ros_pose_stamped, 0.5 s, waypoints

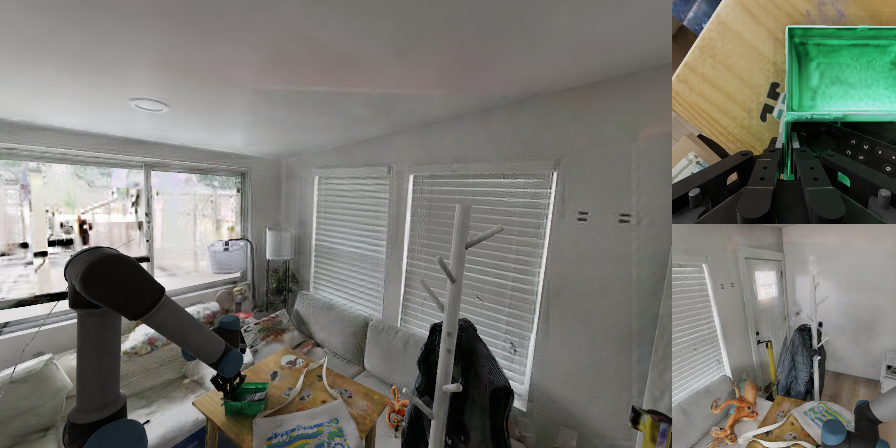R 352 182 51, 0 0 -100, 74 -67 0, 5. Camera -89 -733 814, 73 68 -11, 69 -73 5
pose: {position: {x: 0.3515, y: 0.1819, z: 0.0511}, orientation: {x: -0.914, y: -0.406, z: 0.001, w: 0.002}}
gripper: {position: 0.0047}

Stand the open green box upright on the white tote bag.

pose: {position: {x: 0.3536, y: 0.1820, z: 0.0858}, orientation: {x: -0.914, y: -0.406, z: -0.003, w: -0.002}}
gripper: {position: 0.0000}
